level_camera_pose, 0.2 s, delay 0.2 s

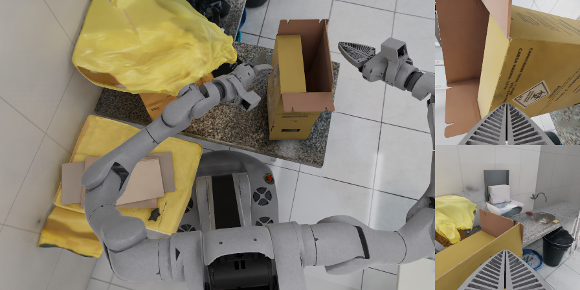R 374 966 680, -59 37 72, 77 0 63, 0. L 158 1057 657, 71 41 57, -32 91 -26, 0. Camera 1442, -2 94 34, 100 2 0
R594742420441537572577500563000 L540764414571541557468591474000

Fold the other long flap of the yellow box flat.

R593744420442537572578500563000 L540765415571541557468591474000
